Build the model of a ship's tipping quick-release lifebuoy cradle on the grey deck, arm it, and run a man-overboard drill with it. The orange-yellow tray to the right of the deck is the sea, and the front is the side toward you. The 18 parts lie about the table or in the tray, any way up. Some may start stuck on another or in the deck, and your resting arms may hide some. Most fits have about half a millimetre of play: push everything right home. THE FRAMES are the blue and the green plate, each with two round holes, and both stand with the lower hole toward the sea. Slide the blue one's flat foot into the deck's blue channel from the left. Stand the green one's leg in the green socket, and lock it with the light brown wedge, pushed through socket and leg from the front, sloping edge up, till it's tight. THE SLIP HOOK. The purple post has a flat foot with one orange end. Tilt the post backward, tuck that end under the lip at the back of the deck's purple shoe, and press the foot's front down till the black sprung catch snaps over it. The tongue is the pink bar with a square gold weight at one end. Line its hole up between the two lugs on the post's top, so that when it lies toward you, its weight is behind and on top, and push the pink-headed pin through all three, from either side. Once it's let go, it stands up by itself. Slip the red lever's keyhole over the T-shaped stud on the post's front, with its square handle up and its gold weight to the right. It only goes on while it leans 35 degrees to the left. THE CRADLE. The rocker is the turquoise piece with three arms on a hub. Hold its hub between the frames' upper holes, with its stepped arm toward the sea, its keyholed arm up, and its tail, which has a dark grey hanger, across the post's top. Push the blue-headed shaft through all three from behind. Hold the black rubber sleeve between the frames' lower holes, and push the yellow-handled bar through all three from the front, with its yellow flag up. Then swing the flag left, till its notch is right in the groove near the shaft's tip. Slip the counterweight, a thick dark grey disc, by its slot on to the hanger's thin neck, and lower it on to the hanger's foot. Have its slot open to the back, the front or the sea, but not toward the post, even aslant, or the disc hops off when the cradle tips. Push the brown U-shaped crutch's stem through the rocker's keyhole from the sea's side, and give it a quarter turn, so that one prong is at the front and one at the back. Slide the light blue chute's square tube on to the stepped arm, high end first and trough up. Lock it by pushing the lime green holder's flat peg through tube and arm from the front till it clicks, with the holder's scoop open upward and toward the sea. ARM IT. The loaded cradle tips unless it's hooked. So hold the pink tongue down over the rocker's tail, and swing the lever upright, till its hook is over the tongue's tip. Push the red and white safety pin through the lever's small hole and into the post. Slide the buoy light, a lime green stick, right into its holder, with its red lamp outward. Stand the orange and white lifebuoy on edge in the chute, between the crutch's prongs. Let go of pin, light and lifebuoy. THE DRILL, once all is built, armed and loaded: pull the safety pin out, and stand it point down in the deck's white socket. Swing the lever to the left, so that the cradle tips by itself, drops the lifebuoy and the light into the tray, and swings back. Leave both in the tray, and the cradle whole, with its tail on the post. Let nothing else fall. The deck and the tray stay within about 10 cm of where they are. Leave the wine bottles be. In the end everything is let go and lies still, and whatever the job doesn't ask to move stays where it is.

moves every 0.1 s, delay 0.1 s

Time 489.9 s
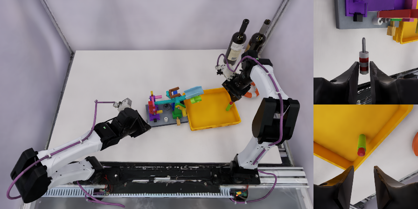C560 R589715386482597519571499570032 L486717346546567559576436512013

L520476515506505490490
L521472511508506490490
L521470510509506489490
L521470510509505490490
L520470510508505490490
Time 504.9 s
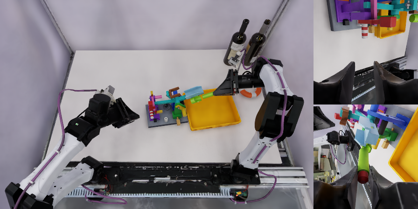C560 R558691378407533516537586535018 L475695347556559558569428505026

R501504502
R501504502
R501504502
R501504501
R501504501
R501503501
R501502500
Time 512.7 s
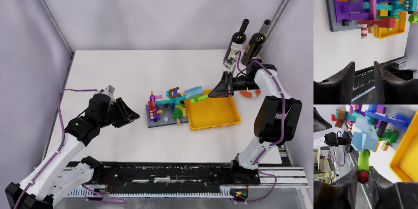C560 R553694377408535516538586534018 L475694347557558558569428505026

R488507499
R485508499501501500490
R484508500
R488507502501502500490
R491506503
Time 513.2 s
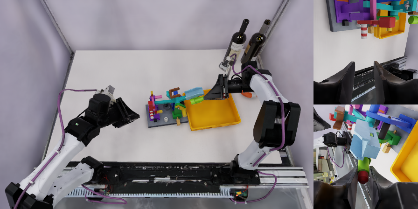C560 R547696376407534516538585536018 L475694347557558558569428505026

R496505504
R499503504
R500502503
R500503502
R500503501
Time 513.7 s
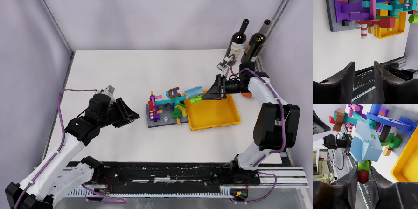C560 R546697376407534517538586535018 L475694347557558558569428505026

R500503501
R500503501
R500503501
R500503501
R500503500
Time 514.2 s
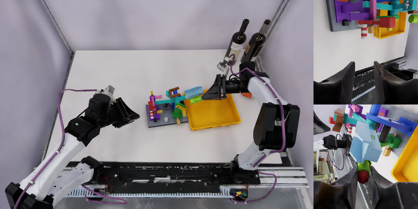C560 R546697377408534518538586535018 L475694347557558558569428505026

R500503500
R500502500
R500502500
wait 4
R500501500500500500514
R500501500500500500514
R500501500500501500513
hold
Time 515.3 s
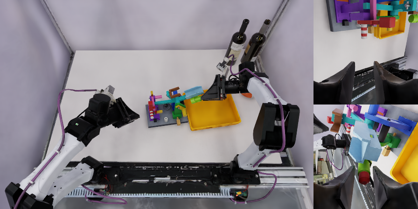C560 R546698376408535517539585535030 L475694347557558558569428505026

R501498501
R501496501
R501496501
R501496500
R501496500
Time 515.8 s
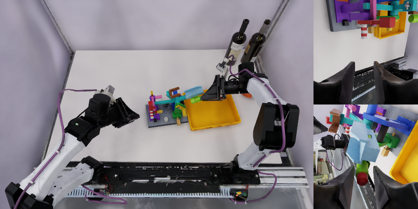C560 R546699377408535518539585534031 L475694347557558558569428505026

R500496500
R500497500
R500498500
hold
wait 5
R505499501500500500513 L500500500500500500474
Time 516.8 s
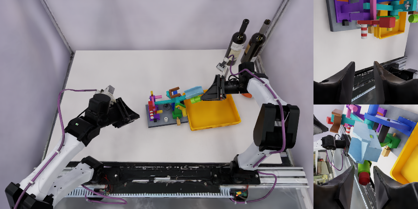C560 R546698376408535518539585535031 L475694347557558558569428505026

R510499503500501499513 L500500500500500500474
R514497504500501498510 L500500500500500500483
R517496506
R516497505
R515501503
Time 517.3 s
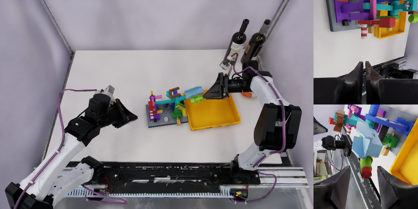C560 R550695378408535520540584536043 L475694347557558558569428505000

R514502501497499499500
R514501501497499499500
R515499501
R516499501
R518502502499498498500
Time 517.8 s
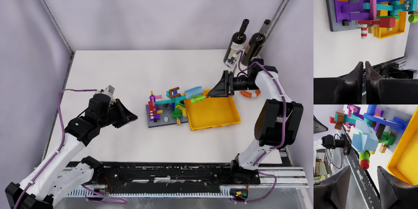C560 R555693378409536520541584536043 L475694347557558558569428505000

R521505503500497496500 L501500500501501501500
R529517507503494488500 L503501499503505504500
R536528509505490480500 L506501498505509507500
R542542511507486472500 L510502497510517514500
R545552511508483467500 L514502496514523520500
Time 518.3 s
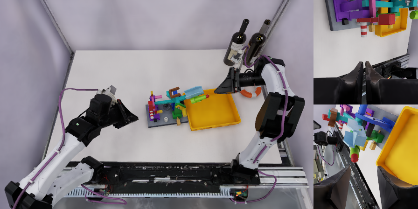C560 R564695384412544519548576545043 L477696346558560556572431499000

R551560512508479461500 L518500496520530525500
R558564515509476457500 L519497497524535528500
R568565522509473453500 L518497497526536529500
R574565525509470450500 L517497498527537530500
R579559528508470450500 L517497498528537529500
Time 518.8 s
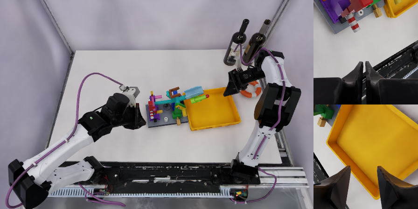C560 R582714392436576509561543567043 L485699344559567544579461453000

R580553529506469450500 L518496499529537529500
R577542530504470453500 L520498502529536529500
R574534530502471454500 L523499504530536530500
R565525526500475459500 L528502509531533531500
R558519522498478464500 L532505513532531532500
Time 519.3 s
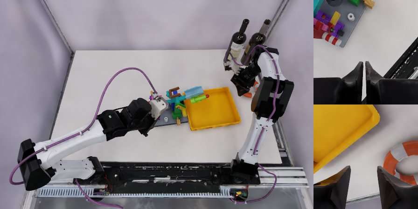C560 R605728403478597504549508587043 L495700343555574538552506415000

R542512514497484473500 L540512519535526533500
R528507508497489481500 L546517525537521532500
R517506502496494488500 L549526530540513531500
R511505501496496491500 L550531533541506528500
R509505501497497493500 L543533531542499523500
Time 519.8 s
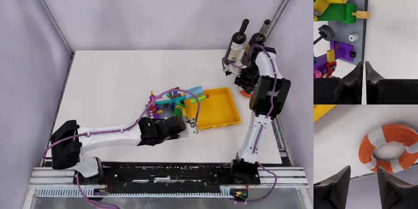C560 R614730407495600503540500592043 L513714347534578552510552415000

R507506500496497494500 L537532528541495519500
R505507499496498495500 L527525520539493514500
R504505499497499496500 L522518515536493511500
R502502498 L515510511531494507500
R502498498 L510505510527495505500
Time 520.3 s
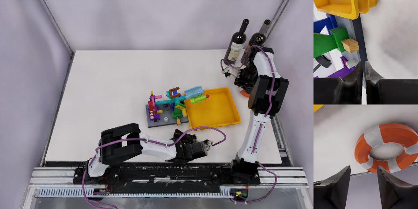C560 R616732407501600500537500593043 L523733350516559579490581442000

R501498499 L505495513519495501500
R500498499 L502488515512495498500
R499498499 L501484513508496497500
R499498499 L500485511505496497500
R499498499 L499488509504497498500
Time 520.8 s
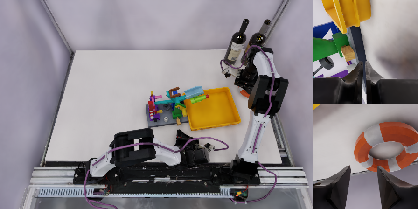C560 R616732407501600500537500593043 L525734351515549586490587452000

R499498499 L498489508504497499500
L497489508504497499500
L497489508504496500500
L496490507503497500500
L498492506502497500500
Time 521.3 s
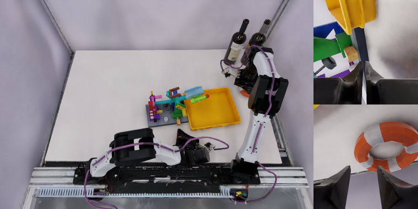C560 R616732407501600500537500593043 L524733352513547587491588454000

L499494503
L501495501
L501497499
L500498499
hold
